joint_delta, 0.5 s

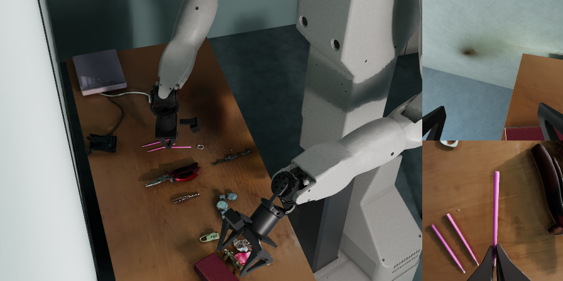R joints -15 -45 57 74 60 22 50, 407 -326 55, -2 0 -100, 55 83 -1, 3. L joints -6 8 -1 -97 0 40 0, 591 269 282, 77 5 -63, -3 -99 -12, 89. Torso joints -38. Base. Camera 1136 972 1544, -40 -59 -70, -82 57 0

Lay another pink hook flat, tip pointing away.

R417549585384666632354497 B500500500
